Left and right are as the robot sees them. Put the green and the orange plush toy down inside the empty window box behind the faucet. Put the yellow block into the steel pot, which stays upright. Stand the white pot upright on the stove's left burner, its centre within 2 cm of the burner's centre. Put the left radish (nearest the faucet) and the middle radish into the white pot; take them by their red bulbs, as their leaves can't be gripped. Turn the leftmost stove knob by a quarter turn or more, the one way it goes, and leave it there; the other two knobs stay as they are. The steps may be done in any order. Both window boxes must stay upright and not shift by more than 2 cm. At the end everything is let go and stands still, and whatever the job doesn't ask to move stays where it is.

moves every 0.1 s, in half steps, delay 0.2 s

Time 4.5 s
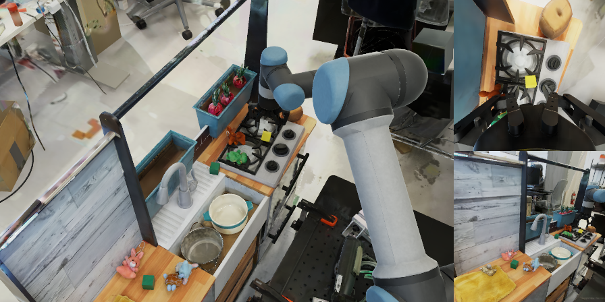C549 R537777509500600500597500477054

R499530504
R499516504
R499506504
hold
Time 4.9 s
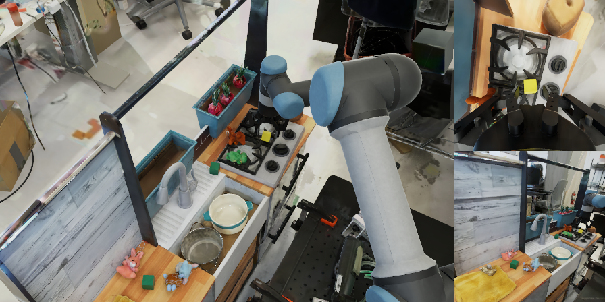C549 R537783509500600500597500477054

hold
hold
R499498502500500500460
R499498502500500500460
R500498500500500500460
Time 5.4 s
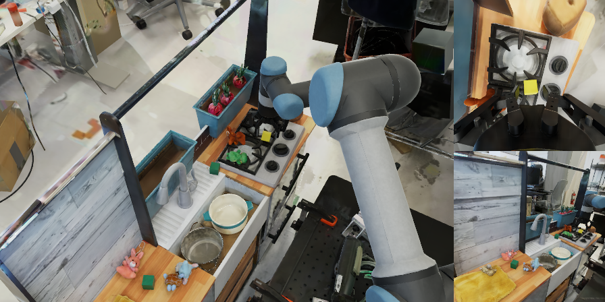C549 R537783509500600500597500477052

R498500499500500500464
R500500500500500500473
R500498500500500500473
R500500500500500500473
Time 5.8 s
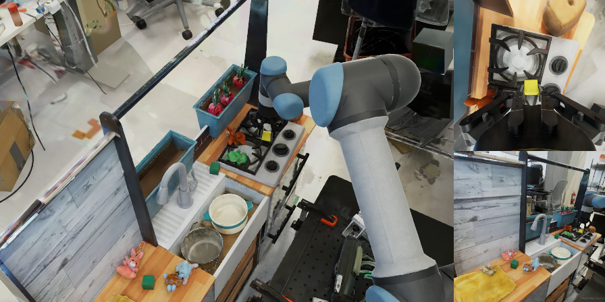C549 R537782509500600500597500477027

hold
R498478499
R498458499
R492422486
R488402476500496500490
R465408435500492500490
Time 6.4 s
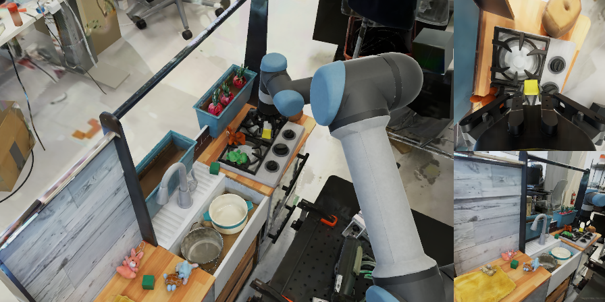C549 R537777509500600500597500476027

R449430405498488499490
R433468373498486499490
R432488371498484499490
R431506368499484502490
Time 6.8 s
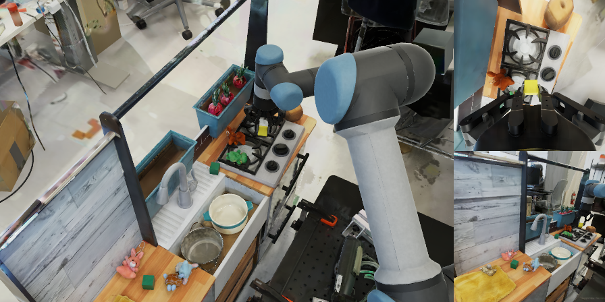C549 R530764494500600498598499482027

R430506370499484502490
R431506368499484502490
R431506368500484500490
R431506368500484500490
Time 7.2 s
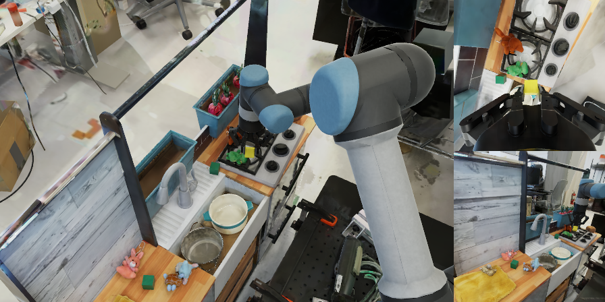C549 R518766471500600497600500492027

R431506368498484499490
R431506368498484499490
R431508368497484501490
R431510368499484502490
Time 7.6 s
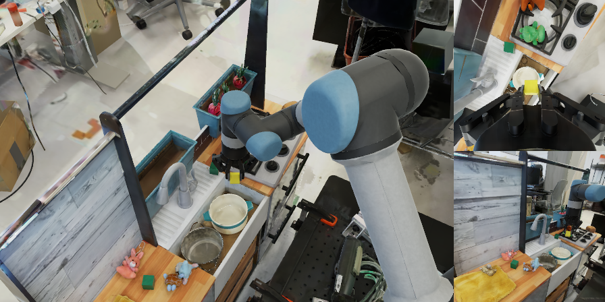C549 R506769447501600496600499502027

R431512368499484502490
R432534377500486500490
R435556387500486500490
R448598424498490499490
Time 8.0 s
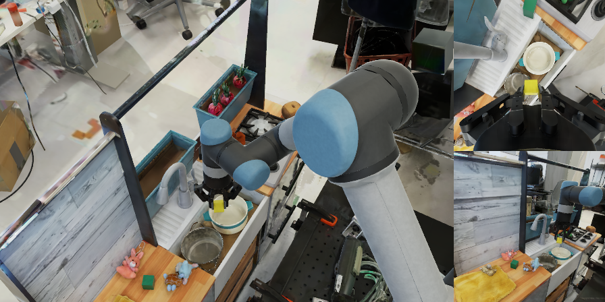C549 R494772424501600496599500511027

R463622458500494500490
R478630491
R483622500
R490594503
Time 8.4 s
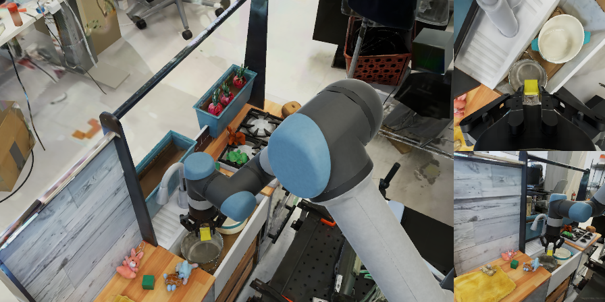C549 R487791414501600496599499516027

R494576500
R499552497
R498544499
R499524497
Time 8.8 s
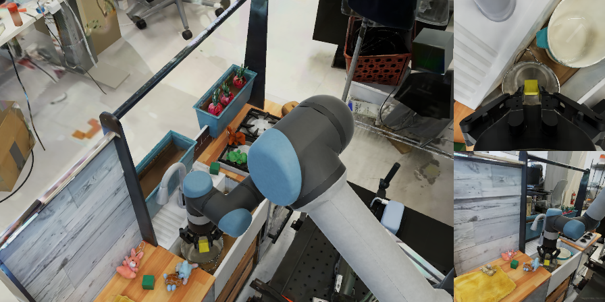C549 R485806415501600496599499516027

R499512497
hold
hold
hold
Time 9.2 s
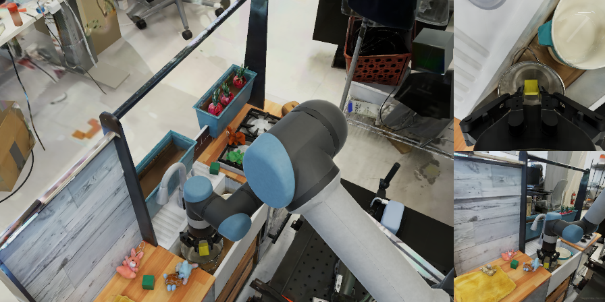C549 R485809415501600496599499516027

R499502497498500499514
R499502497498500499513
R498500499500500500513
R500500500500500500506
hold
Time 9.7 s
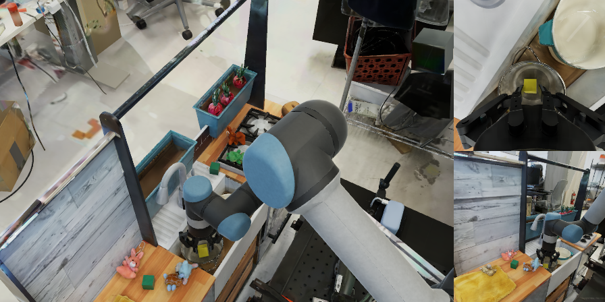C549 R485809415501600495599499516040

hold
hold
hold
R500480500
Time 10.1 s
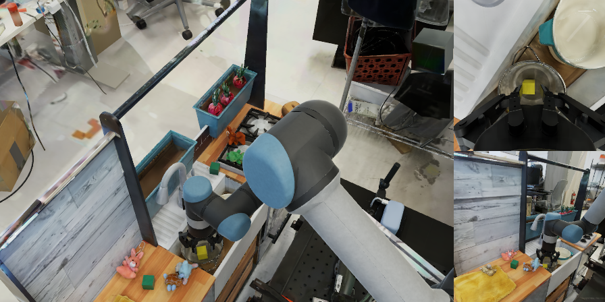C549 R485809414502600495599499516040

R500460500
R500424500
R499400502
R505372508
R511360517502504501500
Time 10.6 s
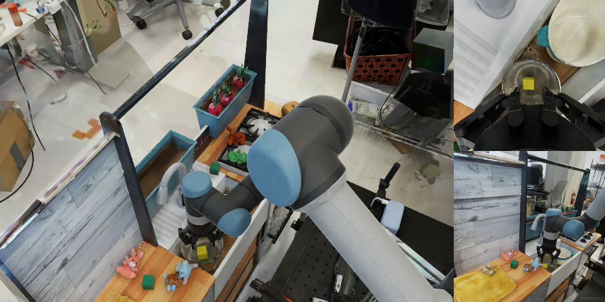C549 R485799414502600495599499516040

R535370543502510501500
R552386565502518501500
R575424594502524501500
R584450604504526501500
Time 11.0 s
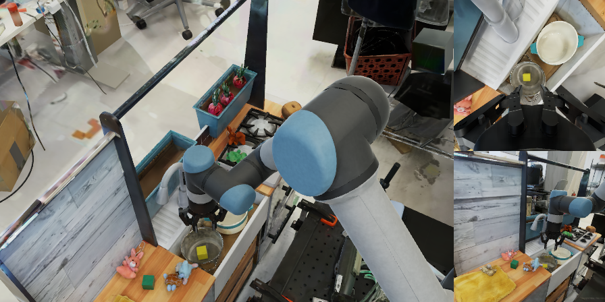C549 R490777420502600495599499511040

R594474612504528501500
R594478612504528501500
R593478613504530500500
R593478613504528500500
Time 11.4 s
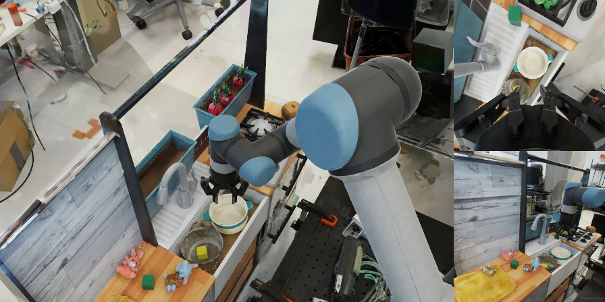C549 R506771439500600497600500494040

R593480613504528500500
R593484613504526501500
R591498613502522501500
R590510610502518501500
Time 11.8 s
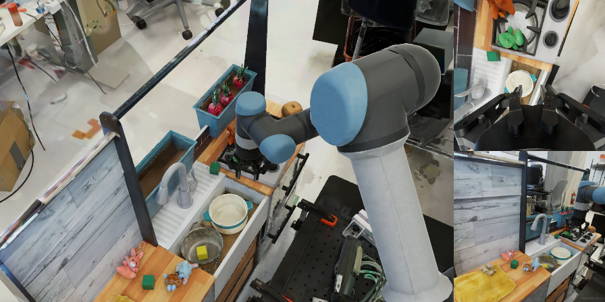C549 R522769459500600499597500477040

R579522595500510500500
R568526580502506501500
R547524555
R533520541
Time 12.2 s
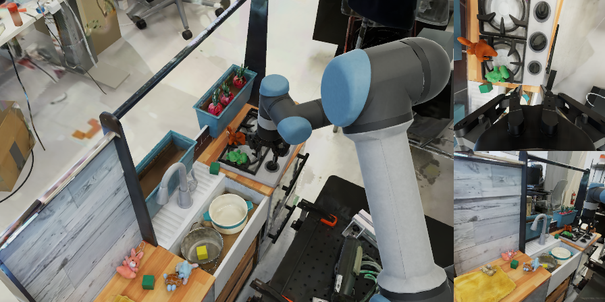C549 R537771476500600499595500469040

R516510519
R509504510
hold
hold
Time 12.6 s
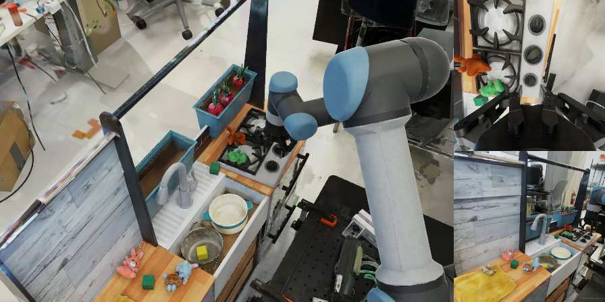C549 R541774481500600500595500469040

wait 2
R499516502501502498476
R499532502501502498476
R499544502499502497478
R500542500500500500493
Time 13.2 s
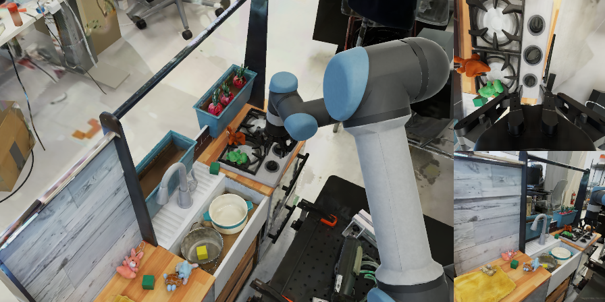C549 R541776481500600500595500468023

R500532500
R498526499
R498514499
R498508499
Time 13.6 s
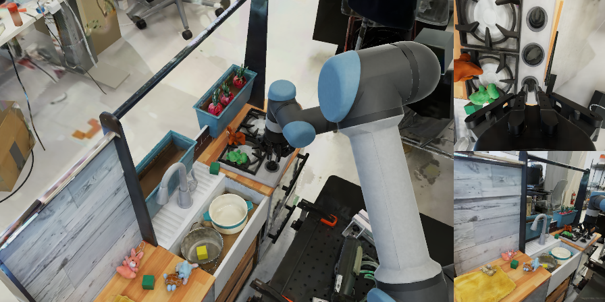C549 R541782481500600500595500468016

hold
hold
R500502500500476500500
R500502500500452500500
R498502499498424499500
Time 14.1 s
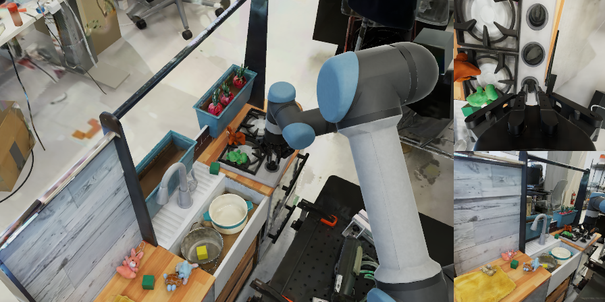C549 R541783481500600500595500470016

R498500499498414499500
R498500499500398500500
R500500500499388502500
R499500502500378500500
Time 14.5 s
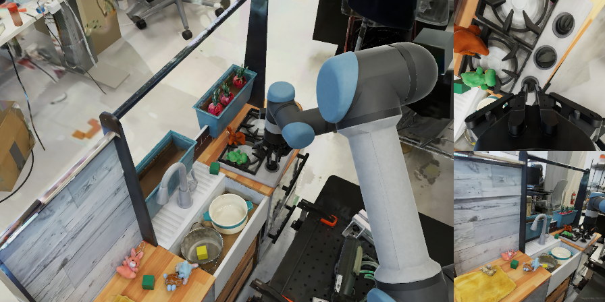C549 R541783481500600500598500521016

R499500502500374500500
R497500501500372500500
R496500499500372500500
R496502499498378499500
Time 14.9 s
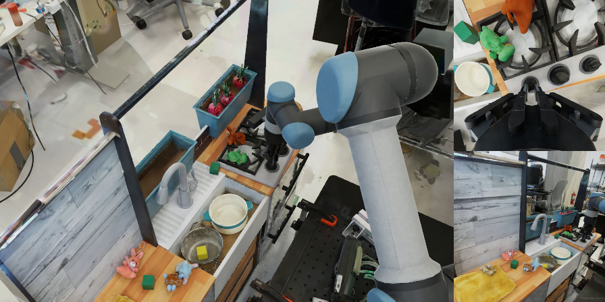C549 R541783482500600500554500584016

R498502499500382500500
R498502499500392500500
R499500497500398500500
R497500497500416500500
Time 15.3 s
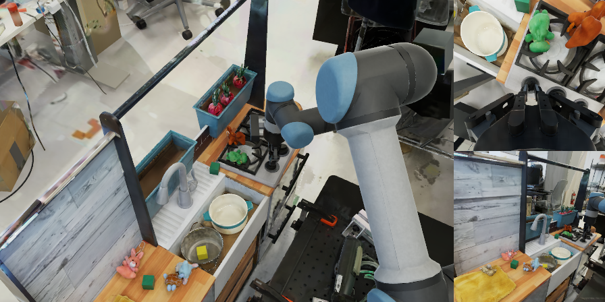C549 R540783482500600500482500598016

R497500497498426499500
R498500499500458500500
R498500499500480500500
hold
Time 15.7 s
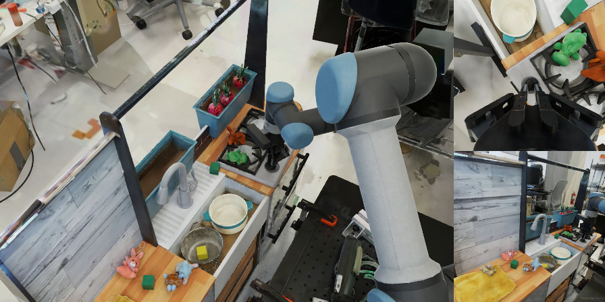C549 R540783481500600499440501580016

hold
hold
hold
R499480497500500500540
R501462498500500500540
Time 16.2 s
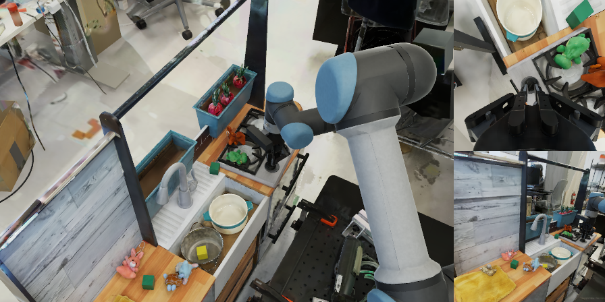C549 R540783482500600500439500580016

R489434500501510503540
R477418504502518505537
R447434505508542514525
R428462509510558519512
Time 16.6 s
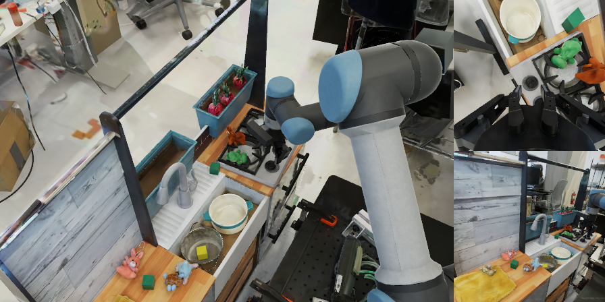C549 R538775481499600500444499583056

R414486507513570522500
R415488508513568522500
R427490506512560520500
R438494506509550516500
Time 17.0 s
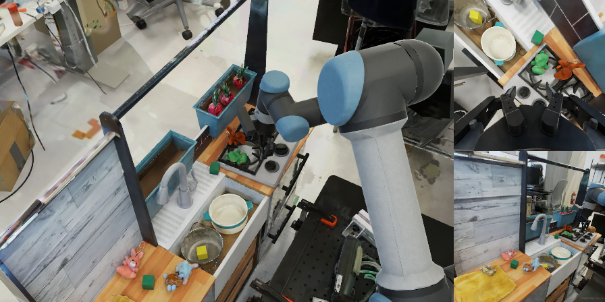C549 R525770483489599510479488597068

R456498502505536510500
R467498502503526508500
R485498501502512505500
R493500502
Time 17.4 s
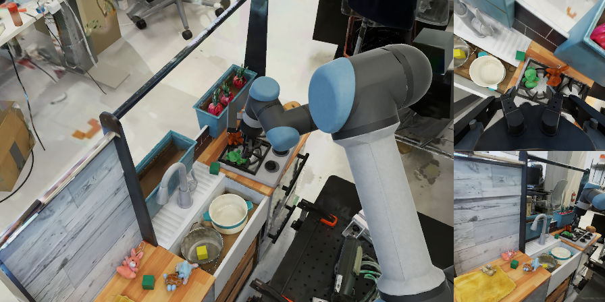C549 R515769483484597517506483598068

hold
hold
hold
hold
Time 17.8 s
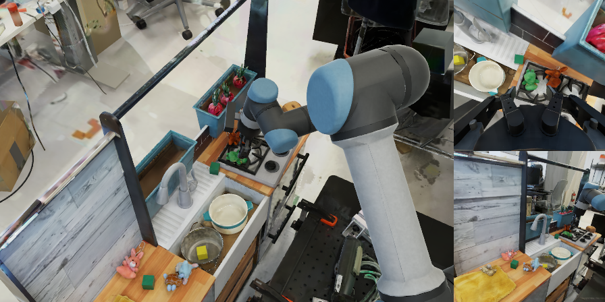C549 R515769483483597518508483598068

R500522506500500494500
R496544509500502489500
R493562512499502491500
R491564512
R492554510
R495544509
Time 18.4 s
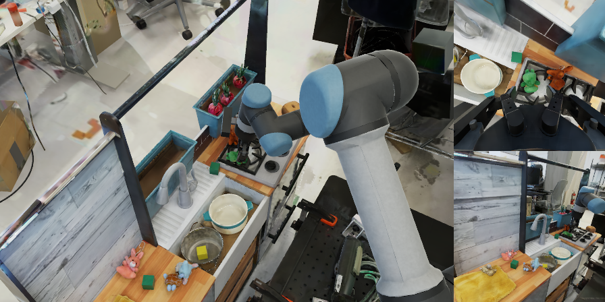C549 R514778485488598518508483598068

R497522503
R499510502
hold
hold
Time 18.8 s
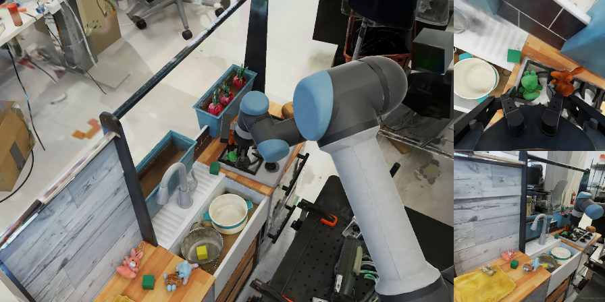C549 R513783486488598518508483598068

R500498500500500500460
R500498500500500500460
R500498500500500500460
R500498500500500500460
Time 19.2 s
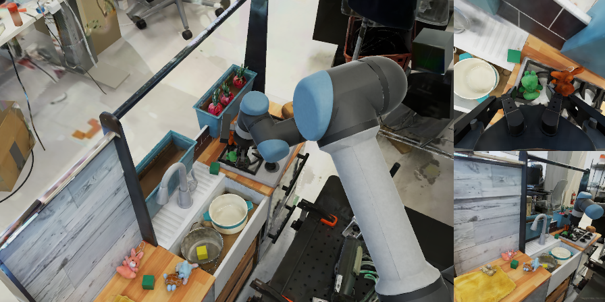C549 R513783486488598518508483598050

R500498500500500500465
R502494494500500500470
R501494498500500500477
R504492491500500500479
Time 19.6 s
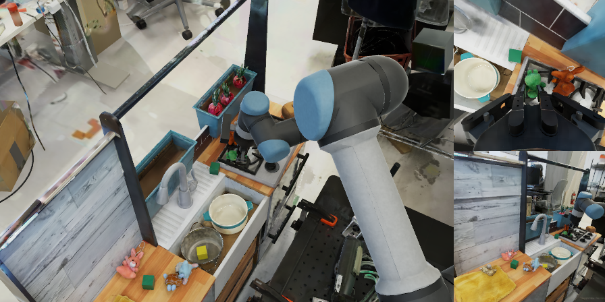C549 R513782486488598518508483598021

R504490491500500500486
R503492493500500500489
R502492494
R500494500
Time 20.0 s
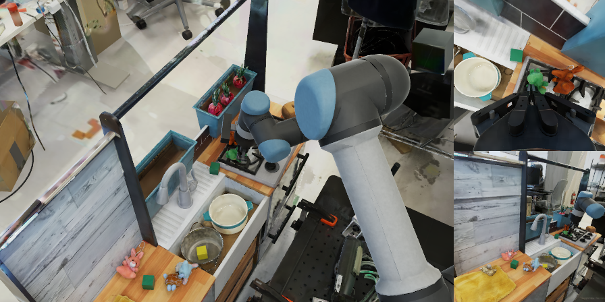C549 R514782484488598518508483598001

R499494502
R499494502
R500496500
hold
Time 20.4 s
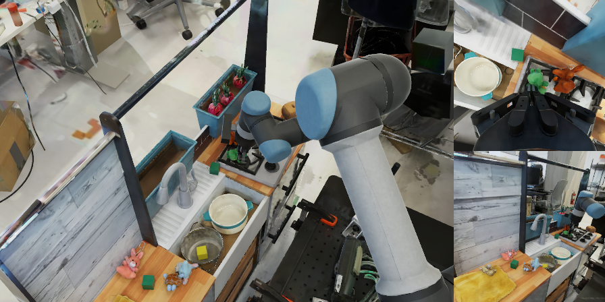C549 R514781484488598518508483598001

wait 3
R501482503
R501464503502500501499
R497458507505502504499
R494464515509502505499
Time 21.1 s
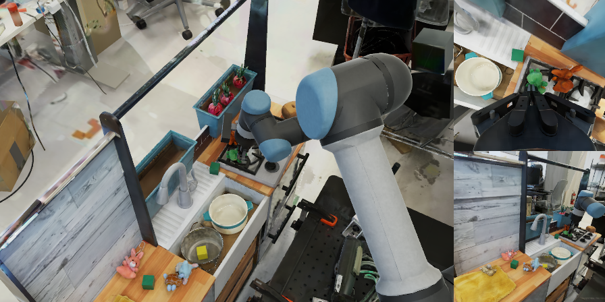C549 R514778484488598518508483598001

R495482513505502504499
R500492506
hold
hold
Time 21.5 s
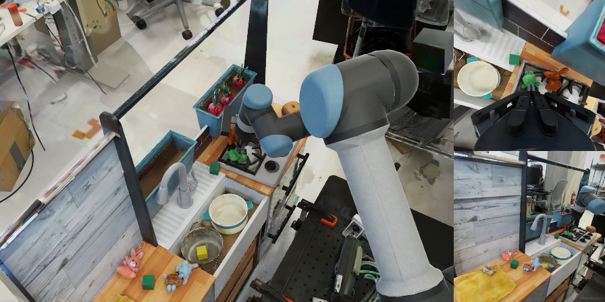C549 R513774486486597521509480597001

hold
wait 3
R494500498501498503540
R488500498500494506540
R482502495501492509540
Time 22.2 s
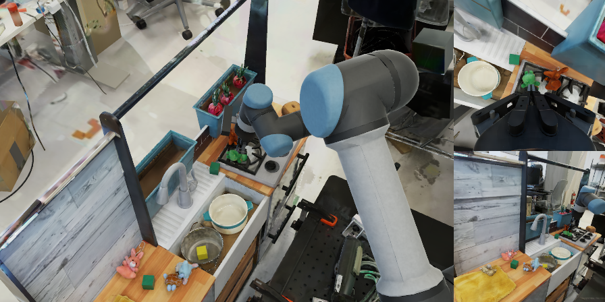C549 R513774486485597522509480597003

R481504495501490509540
R482520497500492506530
R485534501499494504517
R490544505497498501505
